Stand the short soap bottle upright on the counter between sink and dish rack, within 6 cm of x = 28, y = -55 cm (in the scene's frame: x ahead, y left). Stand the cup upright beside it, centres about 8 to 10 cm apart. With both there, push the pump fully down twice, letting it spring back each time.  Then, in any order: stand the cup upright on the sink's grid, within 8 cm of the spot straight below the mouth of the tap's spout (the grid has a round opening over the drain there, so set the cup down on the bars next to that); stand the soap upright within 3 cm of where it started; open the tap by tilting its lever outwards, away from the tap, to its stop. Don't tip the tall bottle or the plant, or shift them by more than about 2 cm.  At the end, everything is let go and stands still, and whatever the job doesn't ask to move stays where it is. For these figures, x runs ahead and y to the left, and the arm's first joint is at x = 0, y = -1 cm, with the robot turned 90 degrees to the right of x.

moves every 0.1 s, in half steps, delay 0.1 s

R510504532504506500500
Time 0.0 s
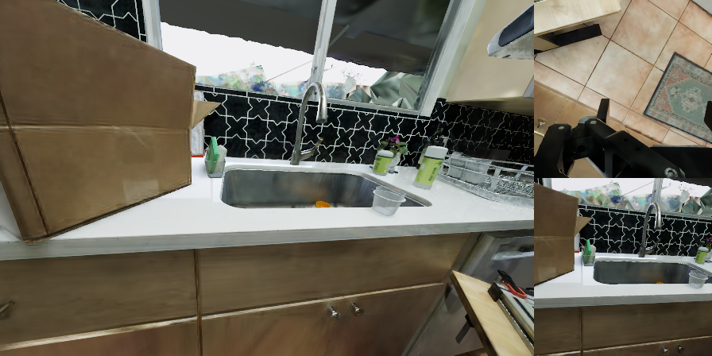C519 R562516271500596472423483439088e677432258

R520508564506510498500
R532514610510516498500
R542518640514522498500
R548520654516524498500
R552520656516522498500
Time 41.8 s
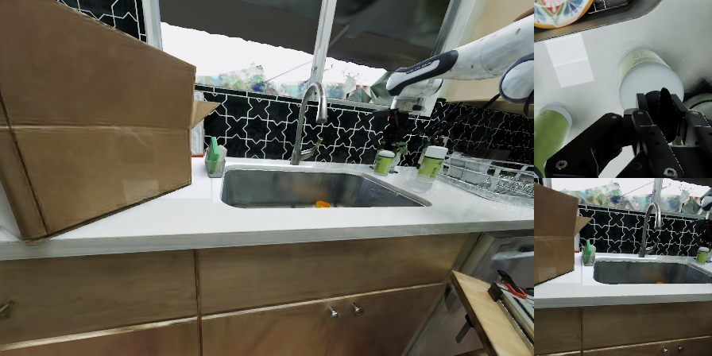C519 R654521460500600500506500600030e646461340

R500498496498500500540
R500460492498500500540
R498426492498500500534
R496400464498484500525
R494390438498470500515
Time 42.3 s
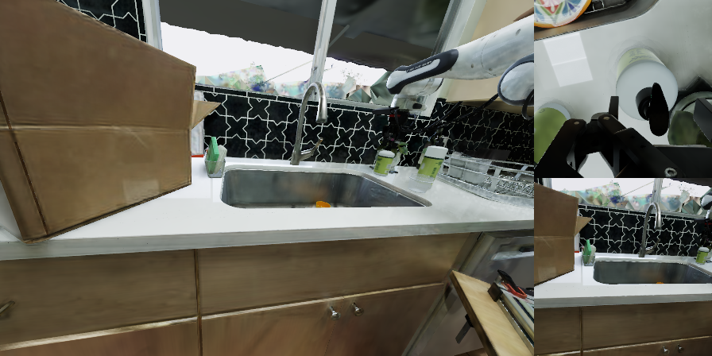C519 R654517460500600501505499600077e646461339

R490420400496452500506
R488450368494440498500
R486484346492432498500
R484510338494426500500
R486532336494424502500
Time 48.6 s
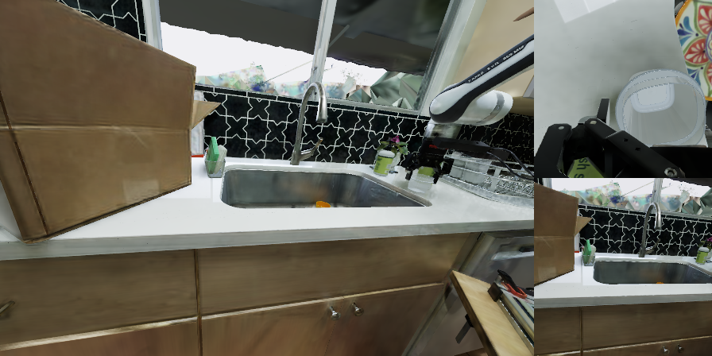C519 R656545405500600500402500521088e653430296

hold
hold
hold
hold
hold
R500502500500500500460
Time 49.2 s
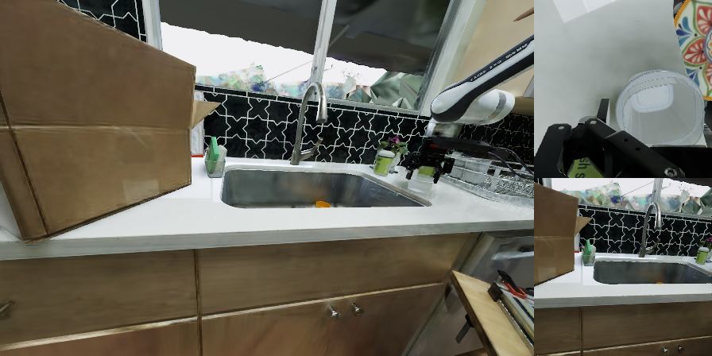C519 R656545405500600500402500521088e654430296

R500500500500500500460
R500500500500500500460
R500500500500500500460
R500502500500500500460
R500502500500500500460
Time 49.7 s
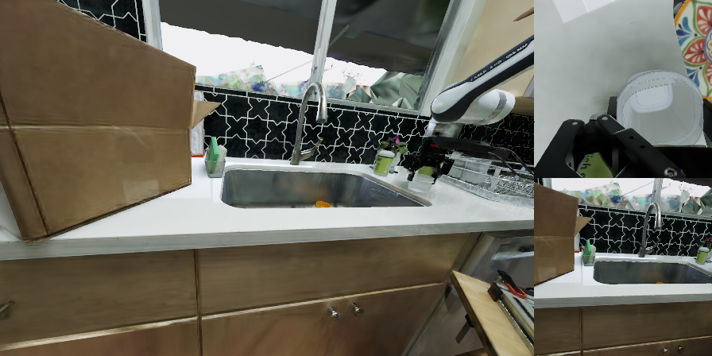C519 R656545405500600500402500521074e654430295

R492470500
R486438498
R436428490500496500490
R388428480498494498490
R348454472498492496490
R330480470496492494490
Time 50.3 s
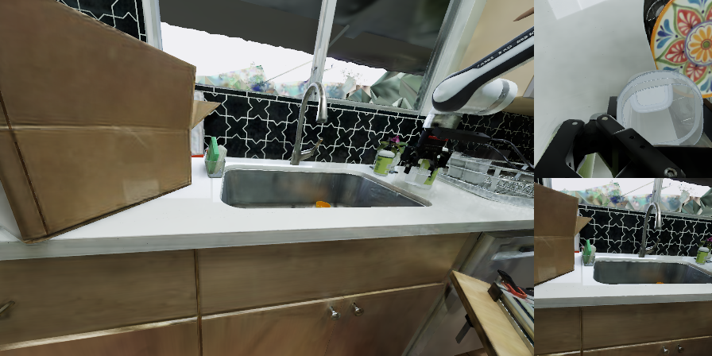C519 R646537404497600502402497518074e654429292

R332514468496492494490
R342538470496494492490
R354568474496494492490
R360590484498494494490
R366612490500494496490
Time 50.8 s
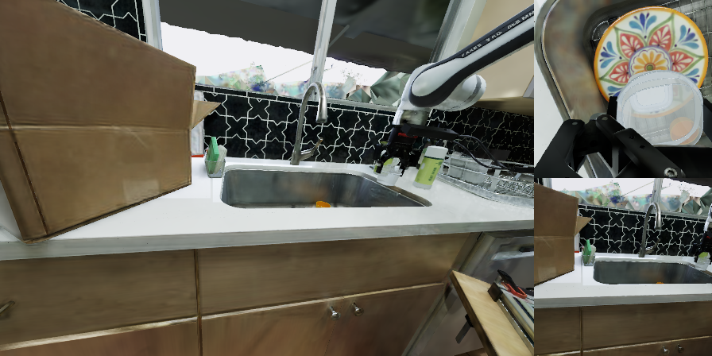C519 R614540398498600500400498510074e649429292

R368624492500496496490
R370630492498496496490
R368630492498496498490
R366628496500494498490
R362626500500494498490
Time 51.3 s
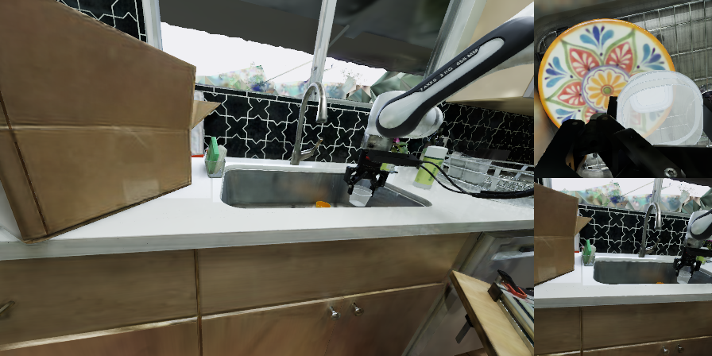C519 R590562393499600500400499503074e636435302

R364620510
R364616520500498498490
R374602538
R382592550
R398580558
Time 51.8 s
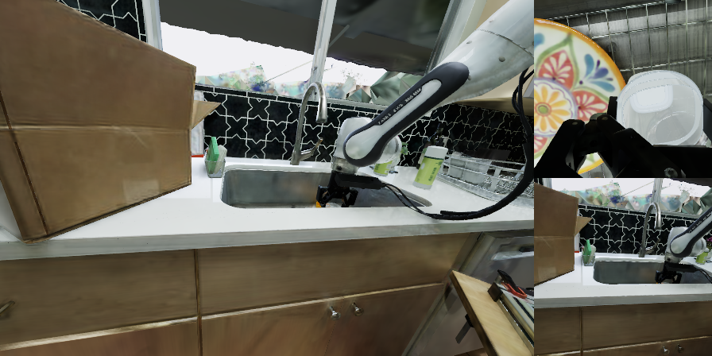C519 R567582392500600500400500497074e621446313

R410572560
R434566546
R454562530
R470554516
R478548510
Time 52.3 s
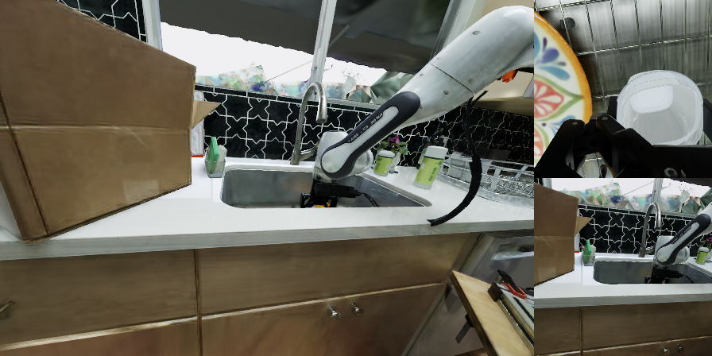C519 R556593399499600501400499497074e612457321

R482538506
R482532506
R482526504
R482522504
R484516504
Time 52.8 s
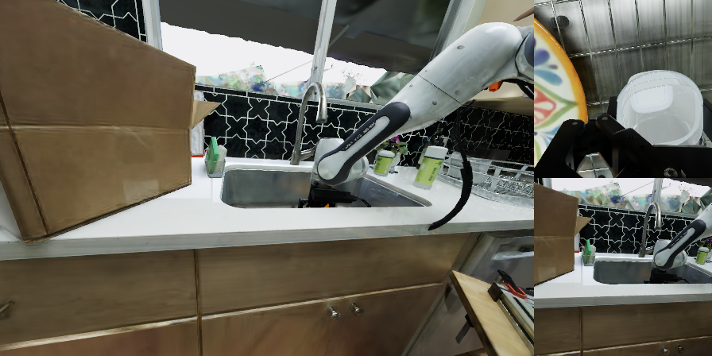C519 R556598400500600500400500498074e610461323

R484514504
R484512504
R484510504
R484510502
R486510502
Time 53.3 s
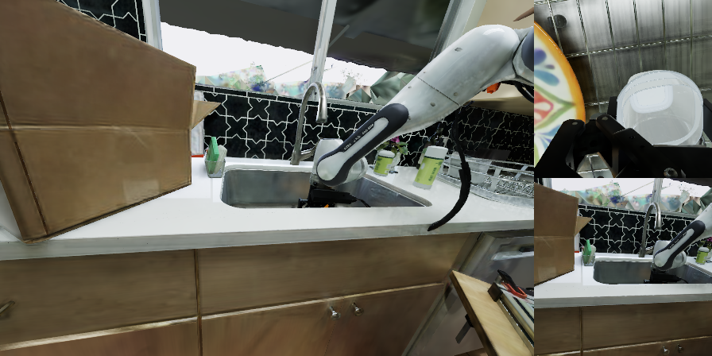C519 R555599400500600500400500498074e610462324

R490508500
R496506500
hold
R504504498
R504504498
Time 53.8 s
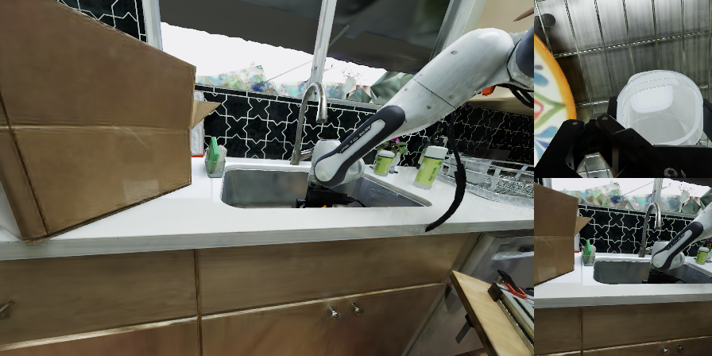C519 R553600401500600501400500499074e609463324

R504504498
R504504498
R504502498
R504502498
R504502498
R504502498
R504502498
R504502498
R504502498
R504502498498498500514
R504502498498498500514
R504502498498498500514
R502498500500498500508
R498460502
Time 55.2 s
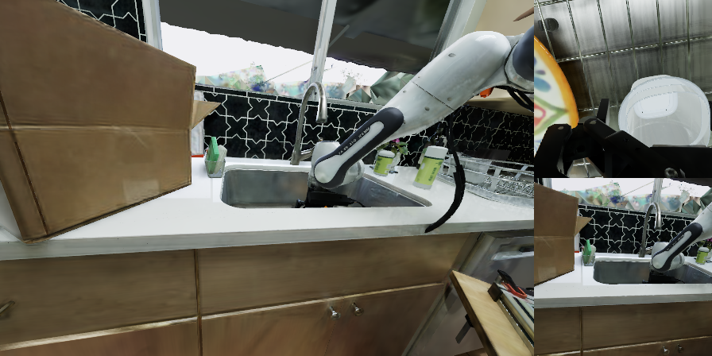C519 R554602400501600499400501500088e609463324

R496426502
R530398498508496504500
R566382494514492504500
R612384488524490504500
R644390486532486504500
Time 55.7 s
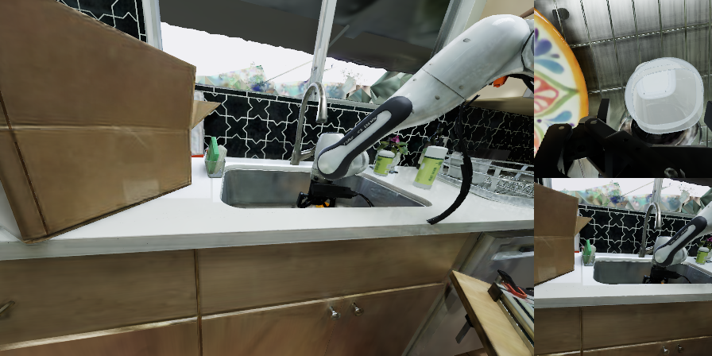C519 R557592403500600503400500499087e612458321

R642380492536484506500
R626368498538482506500
R584348514538482508500
R548336528538482508500
R522332538538482508500
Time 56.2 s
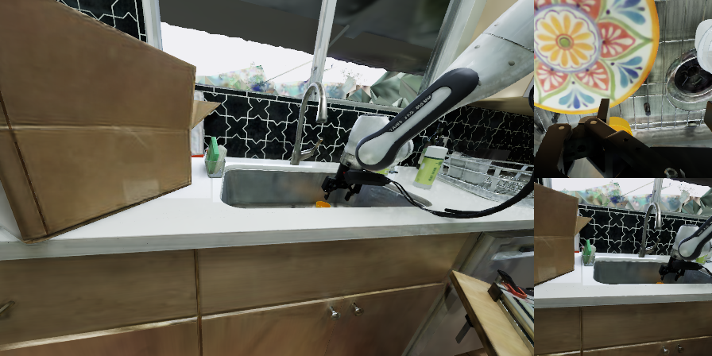C519 R579571410497597525400499492087e625442311

R508334546536482508500
R502340552536482508500
R502344560536482508500
R496352576538482508500
R490356590540482506500
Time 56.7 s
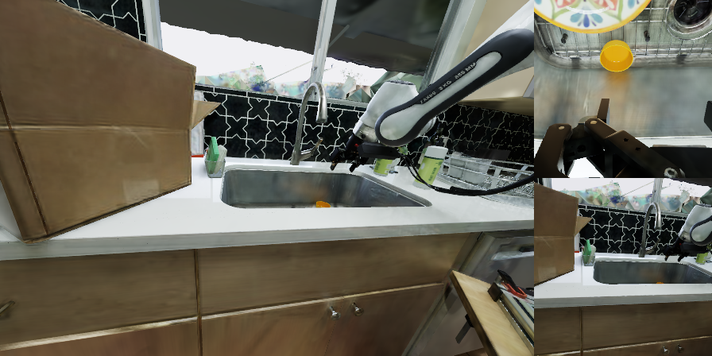C519 R582542423490589545401497484087e635435303

R480372608540482506500
R474384622540482504500
R468406632538484504500
R460426640536484504500
R456450624532486504500
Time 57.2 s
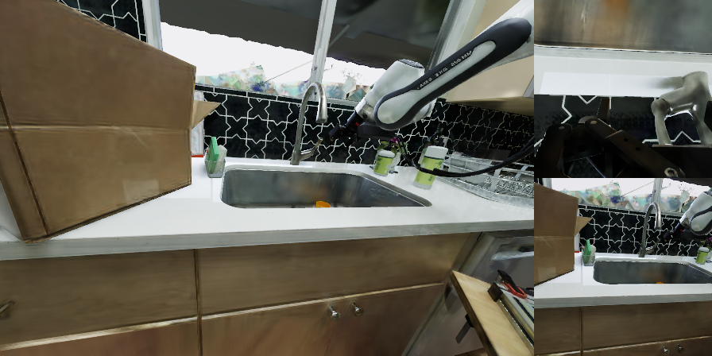C519 R580519443482576562403498475087e636435304

R458466608526488504500
R468478572518492502500
R476482544512494502500
R484482524510494502500
R486480512508494502500
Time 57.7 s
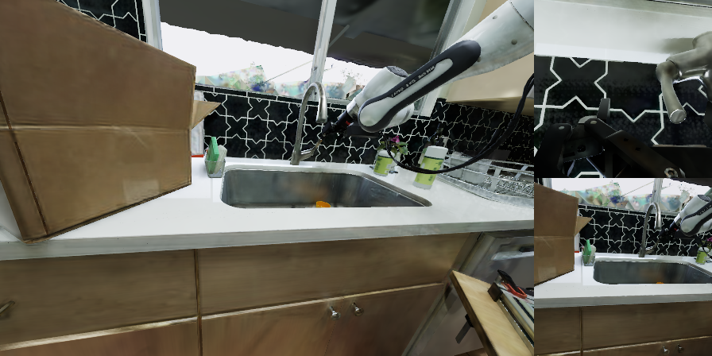C519 R575516457480569569404500472087e631441313

R490482506508496502500
R492482504506496502500
R494488502504496502500
R496492502
R500496500
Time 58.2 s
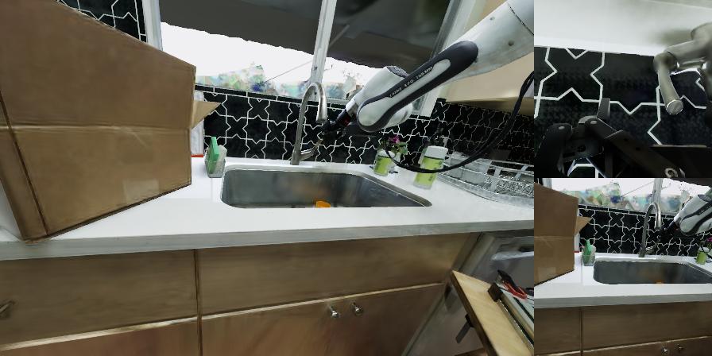C519 R574514458478567570405500470087e631441314

hold
hold
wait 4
R494514516
R488528532
R488542552498500498500
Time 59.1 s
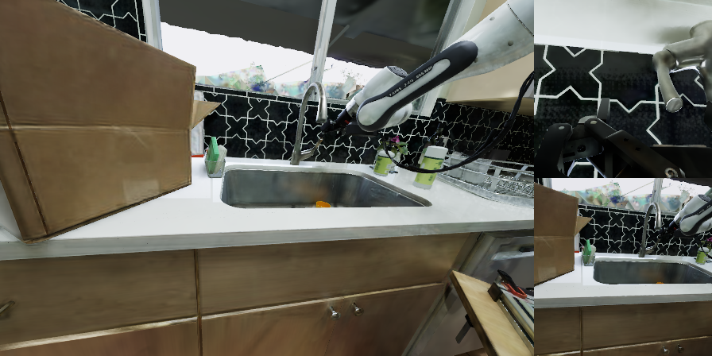C519 R574514459477567570405500469087e631442315

R490550566
R506546568
R522540564
R532528556
R536520550
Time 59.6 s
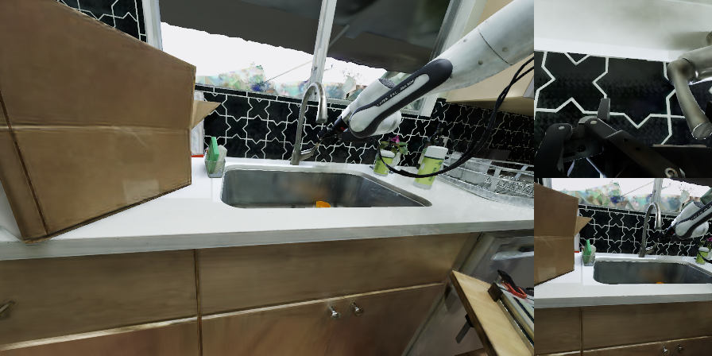C519 R575522467477568570405500469087e630447322

R530514540
R524514534
R516512528
R510510522
R504508520
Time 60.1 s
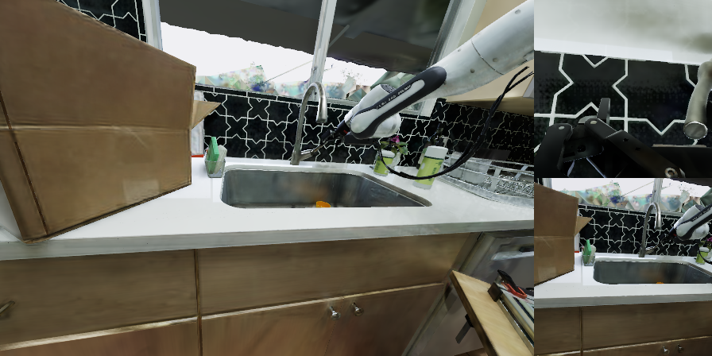C519 R582524472478568570405500469087e633450327

R502506516
R502506514
R502506514
R502506514
R502506514
